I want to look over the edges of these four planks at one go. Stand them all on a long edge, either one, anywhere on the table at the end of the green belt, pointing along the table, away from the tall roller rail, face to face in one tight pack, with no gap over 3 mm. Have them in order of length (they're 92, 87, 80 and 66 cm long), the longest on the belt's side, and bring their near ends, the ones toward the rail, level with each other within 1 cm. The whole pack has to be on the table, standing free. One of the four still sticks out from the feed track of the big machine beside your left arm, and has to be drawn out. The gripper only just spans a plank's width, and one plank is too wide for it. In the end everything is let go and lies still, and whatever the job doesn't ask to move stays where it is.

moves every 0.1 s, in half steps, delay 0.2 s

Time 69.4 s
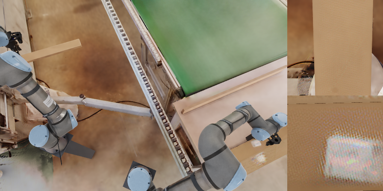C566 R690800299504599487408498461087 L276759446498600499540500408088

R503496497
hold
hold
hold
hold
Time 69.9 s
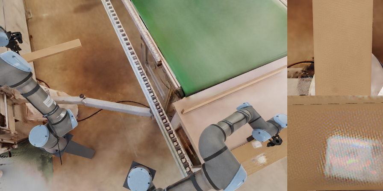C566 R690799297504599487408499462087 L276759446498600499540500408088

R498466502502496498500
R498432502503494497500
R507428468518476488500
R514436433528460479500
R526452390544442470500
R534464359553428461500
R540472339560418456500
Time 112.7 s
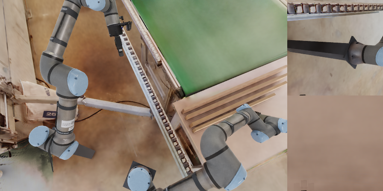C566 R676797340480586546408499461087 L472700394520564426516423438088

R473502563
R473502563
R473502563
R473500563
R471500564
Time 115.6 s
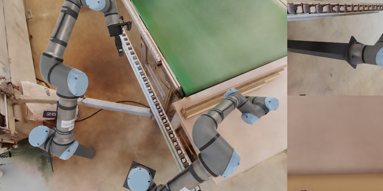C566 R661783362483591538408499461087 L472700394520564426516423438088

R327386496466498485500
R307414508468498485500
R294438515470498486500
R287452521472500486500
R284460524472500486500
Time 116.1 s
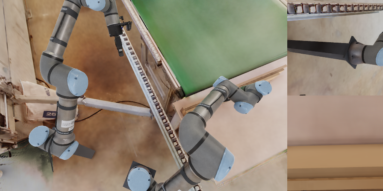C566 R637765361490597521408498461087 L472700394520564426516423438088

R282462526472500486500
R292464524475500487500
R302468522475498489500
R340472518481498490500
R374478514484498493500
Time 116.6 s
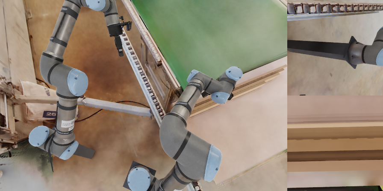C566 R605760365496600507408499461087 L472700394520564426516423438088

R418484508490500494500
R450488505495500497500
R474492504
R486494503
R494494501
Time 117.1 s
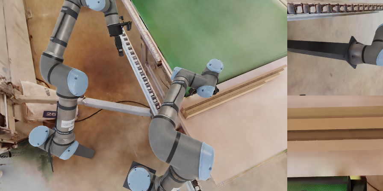C566 R590758366499600500408499461087 L472700394520564426516423438088

R496496501
R498496500
hold
hold
hold
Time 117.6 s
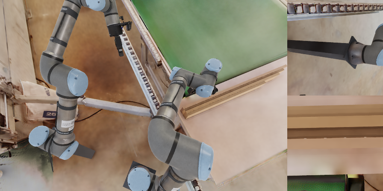C566 R589758367499600500408499461087 L472700394520564426516423438088

hold
hold
hold
hold
hold
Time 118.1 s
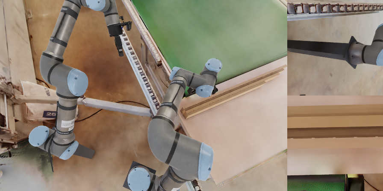C566 R589757367499600500408499461087 L472700394520564426516423438088

hold
hold
hold
hold
hold
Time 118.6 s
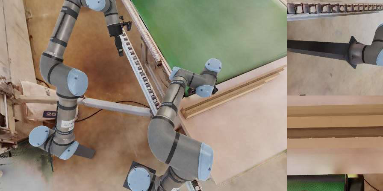C566 R589757367499600500408499461087 L472700394520564426517423438088

hold
hold
hold
hold
hold
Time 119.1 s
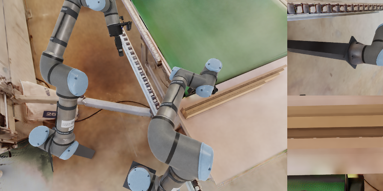C566 R589757367499600500408499461087 L472700394520564426516423438088

done
